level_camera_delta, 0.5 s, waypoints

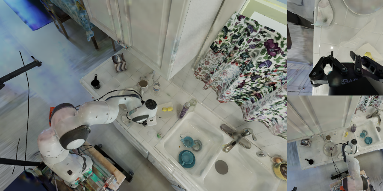R 36 1145 360, -1 100 1, 54 0 84, 70. Camera 1438, 0 89 45, 100 0 0

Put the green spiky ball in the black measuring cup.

R572506395499447499499
